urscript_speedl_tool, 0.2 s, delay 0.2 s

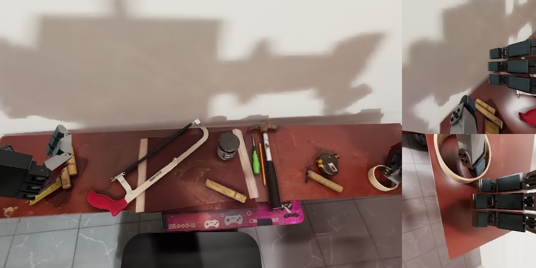R 734 740 283, 1 99 -10, -68 -7 -73, 0, tips -112 -75 122, -89 -85 114, -57 -90 107, -35 -109 101. L -389 494 226, -28 37 89, 96 5 28, 65, tips -111 58 136, -123 131 137, -98 149 137, -75 170 129. Base. Camera 734, 5 87 49, 100 -6 0

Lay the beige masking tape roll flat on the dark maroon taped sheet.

speedl(in_tool([0.019, 0.006, -0.129, 0.00, 0.00, 0.00]), a=5) # right
rq_move(255) # right
set_thumb([0.000, 0.000, 0.000]) # right
set_index([0.000, 0.000, 0.000]) # right
set_middle([0.000, 0.000, 0.000]) # right
set_ring([0.000, 0.000, 0.000]) # right
speedl(in_tool([0.000, 0.000, 0.000, 0.00, 0.00, 0.00]), a=5) # left
rq_move(112) # left
set_thumb([0.000, 0.000, 0.000]) # left
set_index([0.000, 0.000, 0.000]) # left
set_middle([0.000, 0.000, 0.000]) # left
set_ring([0.000, 0.000, 0.000]) # left
set_base([0.000, 0.000, 0.00])
